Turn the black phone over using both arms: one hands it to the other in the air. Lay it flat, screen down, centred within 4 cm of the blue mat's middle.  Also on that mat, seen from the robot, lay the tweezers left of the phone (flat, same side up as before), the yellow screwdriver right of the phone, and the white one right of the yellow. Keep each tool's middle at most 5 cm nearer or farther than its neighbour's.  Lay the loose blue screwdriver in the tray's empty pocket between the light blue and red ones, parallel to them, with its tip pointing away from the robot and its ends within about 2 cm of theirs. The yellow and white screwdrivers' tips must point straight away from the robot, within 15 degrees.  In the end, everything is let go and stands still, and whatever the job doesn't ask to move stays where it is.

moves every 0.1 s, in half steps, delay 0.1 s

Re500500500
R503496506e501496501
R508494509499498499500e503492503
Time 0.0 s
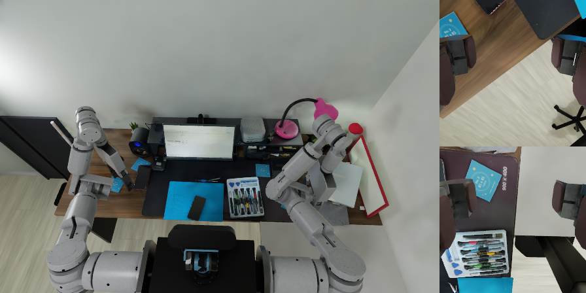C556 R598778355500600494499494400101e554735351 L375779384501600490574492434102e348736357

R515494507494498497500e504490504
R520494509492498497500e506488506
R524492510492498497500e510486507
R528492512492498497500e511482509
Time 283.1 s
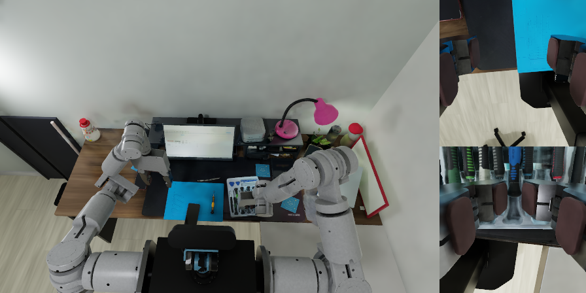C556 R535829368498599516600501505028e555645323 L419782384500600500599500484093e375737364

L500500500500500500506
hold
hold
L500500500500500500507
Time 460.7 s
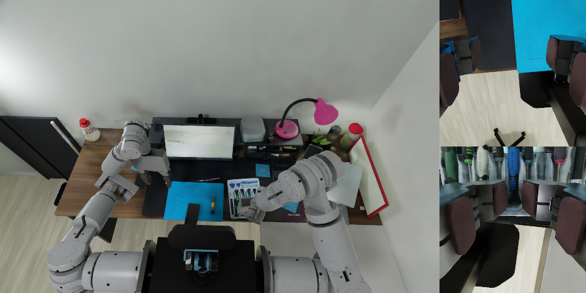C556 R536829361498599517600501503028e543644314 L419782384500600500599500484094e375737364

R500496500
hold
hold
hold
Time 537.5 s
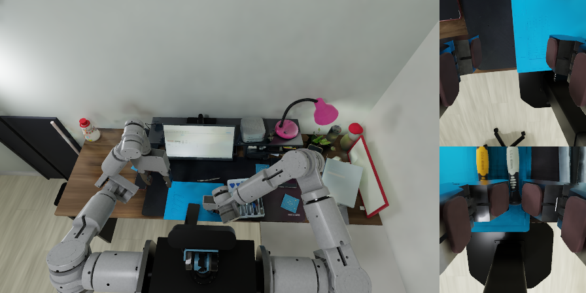C556 R495829362500599517600502491018e553664340 L419782384500600500599500484095e375737364

hold
hold
R500500500500500500513 L500500500500500500506
R501498499499500499513
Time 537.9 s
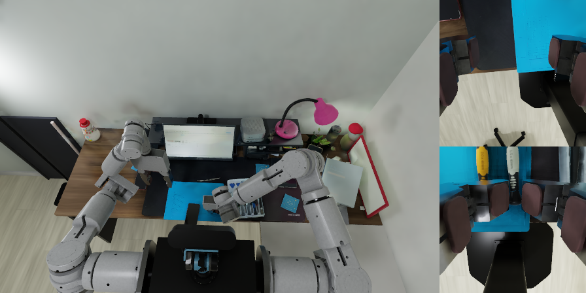C556 R495829362500599517600502491023e554664340 L419782384500600500599500484096e375737364

hold
Re515518519 L500500500500500500507
Re520522523
R499500496
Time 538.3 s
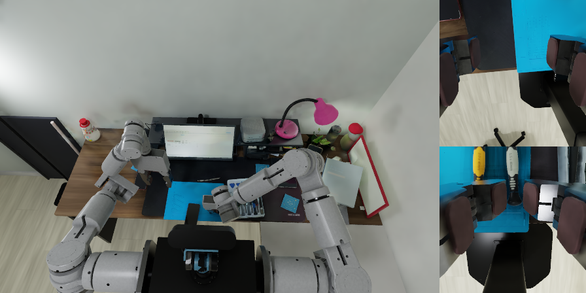C556 R495828363500599517600501491030e555665341 L419782384500600500599500484093e375737364

R500478500 L500500500500500500506
R500456503
R484454496501500510539e554492515
R473462487500500520539e572490516
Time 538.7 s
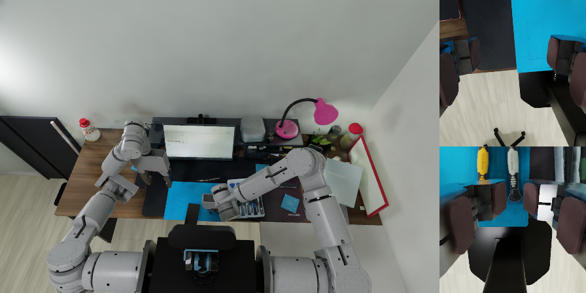C556 R494823362499599516600502491043e558663342 L419782383500600500599500484096e375737364

R476476484498500521512
R480484491500500520500
R483490491500500517500
R482490493500500517500
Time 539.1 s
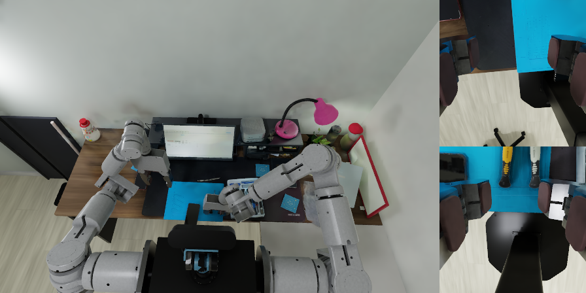C556 R488819358484598515598517491068e569660343 L419782384500600500599500484095e375737364

R489492497500500511500
R490494496498500510500
R479490493498500516500
R479490493500500517500 L500500500500500500505
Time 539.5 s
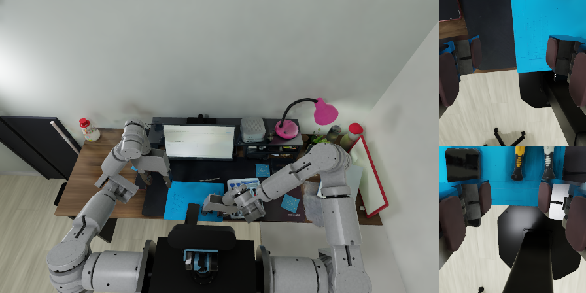C556 R484817355474596513596527491068e574658341 L419782384500600500599500484095e375737364

R480492491500500517500e419400397
R496492504504500510500e441436426
R504498501504496507500 L500500500500500500506
R480492491501498516500
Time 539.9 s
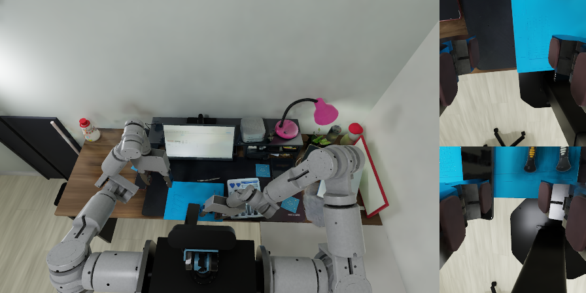C556 R481816353464593513592537490068e568647331 L419782384500600500599500484096e375737364

R473490487501500518500
R469490488500498520500 L500500500500500500507
R475492494500498514500
R475488497500500514500
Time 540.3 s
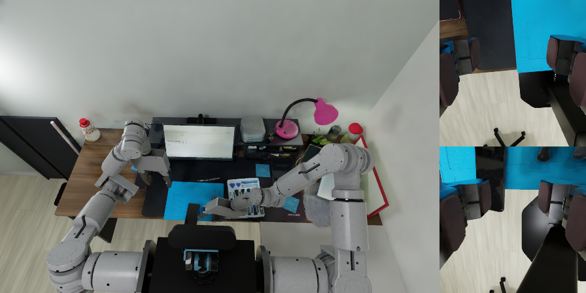C556 R479815350455588511588546490068e580653339 L419782384500600500599500484093e375737364

R468486493501500518500 L500500500500500500505
R465486490500500523500
R463484488500498523500
R472486497501500516500 L500500500500500500505
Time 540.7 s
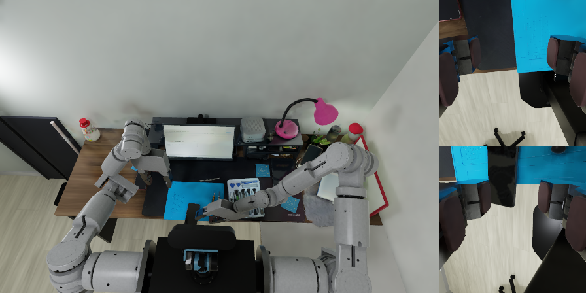C556 R474814348446583511583555490068e588660344 L419782383500600500599500484095e375737364

R472486497500502517500
R466482491500502523500
R463482488500500525500
R466482491500500523500
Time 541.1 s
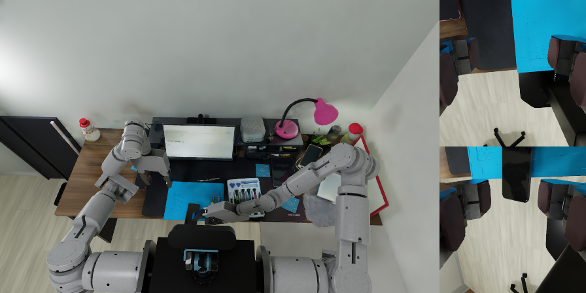C556 R470812345436576510576564490068e596669348 L419782384500600500599500484095e375737364

R476488490501502530500
R480492486504502538500
R497506486502504537500
R507506493502506534500 L500500500500500500505
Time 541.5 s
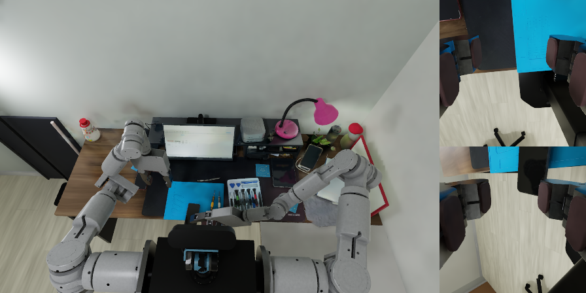C556 R468812342422562511561578491068e609688353 L419782384500600500599500484095e375737364

R510504496503506528500
R510504499503506528500
R510504499504506530500e548602478 L501500501500500500506
R511504500504506527500e526580483
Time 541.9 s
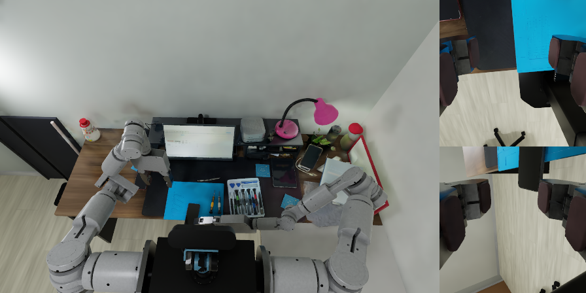C556 R471816340412546514545589492068e625713351 L419783383500600500599500484096e375737364

R509504497504504524500
R507504499503504520500 L500500500500500500507
R504502499503504517500
R500494500503504514500
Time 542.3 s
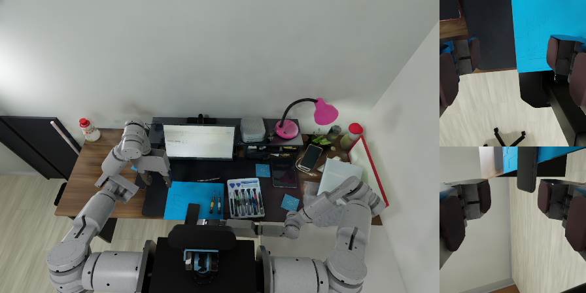C556 R473820340407534517533594493068e627726348 L419783383500600500599500484093e375737364

R499496501501502510500 L500500500500500500505
R497496503500502508500e490514501
R496494504500502506500e490512501
R494494500
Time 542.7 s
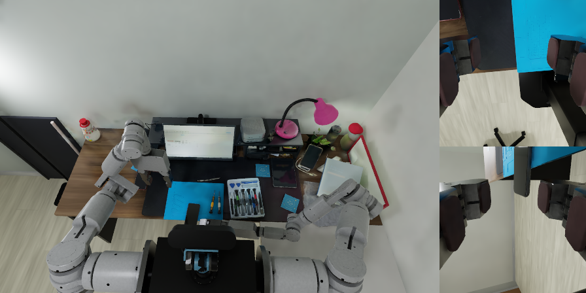C556 R475822341407531519530595494068e627730347 L419783383500600500599500484095e375737364

R496492504501502507500
R496492504500502508500
R496492501499502507500
R496490501501502507500
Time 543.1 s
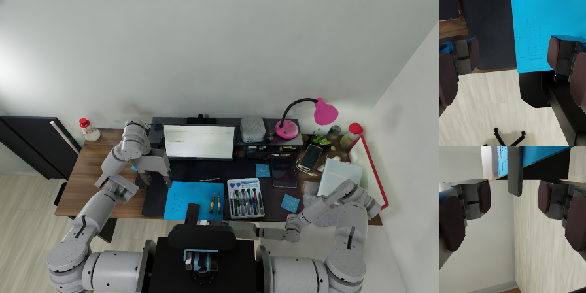C556 R475825341407531519530595493068e626732348 L419783383500600500599500484094e375737364

R494486503501500507500 L500500500500500500505
R494488503e496504501
R496488501
R494486500 L500500500501500499506
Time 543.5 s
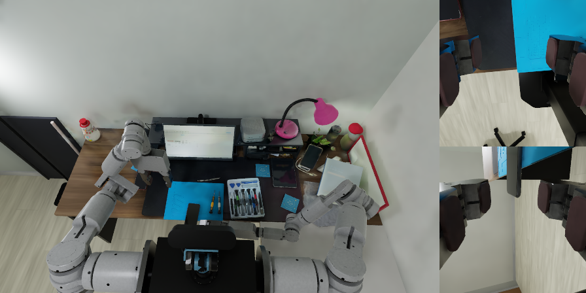C556 R475826341406530518529596494068e625733348 L419783383500600500599500484095e375737364

R494486500
R496486501
R496486501 L500500500500500500506
R494486503
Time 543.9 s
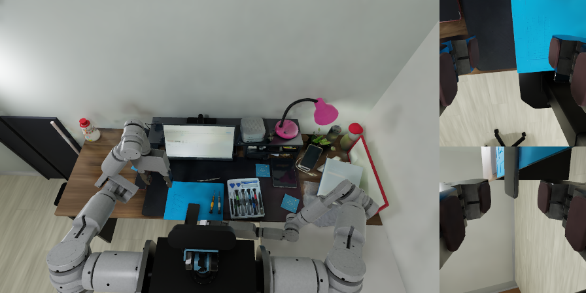C556 R475827342406530519529595494068e624733348 L419782384500600500599500483096e375737364

R493486501
R494486500 L500500500500500500506
R496486501
R496486501
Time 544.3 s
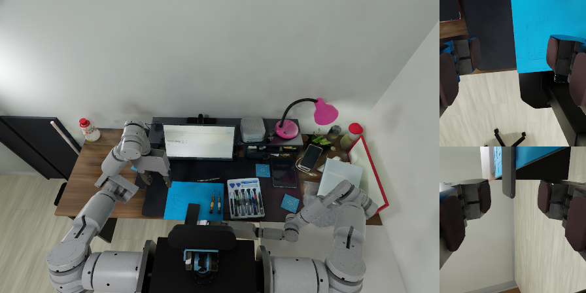C556 R475828342406530519529595494068e624734348 L419782384500600500599500483093e375737364

R496486501 L500500500500500500505
R496486501
R494484500
R494482500
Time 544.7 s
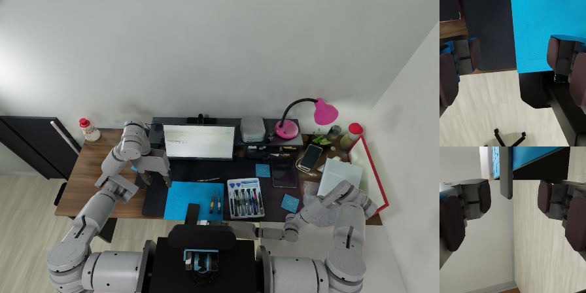C556 R475829342406530519529595494068e623735348 L419782384500600500599500483095e375737364

R496482499
R496482499
R494482500
R497488500
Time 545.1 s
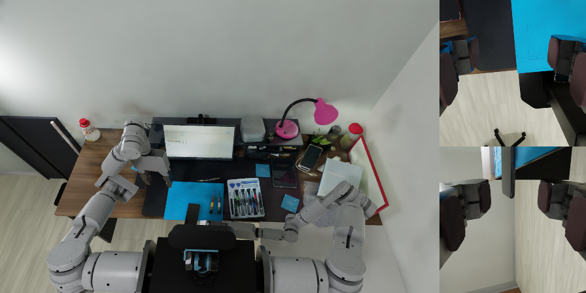C556 R474828342406529519528596494068e623735348 L419782384500600500599500483094e375737364

R500492500 L500500500500500500505
R499496501
hold
L500500500500500500505
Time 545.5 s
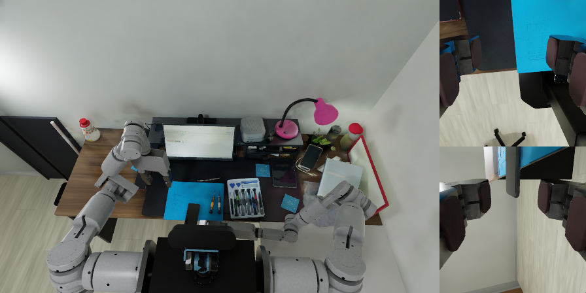C556 R473827341406528519527596494068e623735348 L419782384500600500599500483095e375737364

hold
hold
L500500500500500500507
hold
